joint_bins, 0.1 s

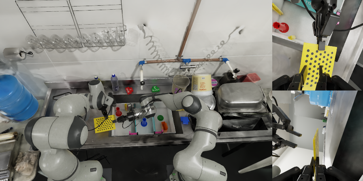R joints -22 75 48 -108 58 127 -78, 407 165 50, -27 96 2, 18 8 -98, 5. L joints 7 4 -16 -140 -6 134 64, 423 219 120, -20 -8 -98, -92 -34 21, 30. Camera -122 16 1250, 56 -3 -83, -5 -100 0

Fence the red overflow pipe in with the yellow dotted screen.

127 128 127 130 123 124 124 0 127 130 126 136 127 119 121 87
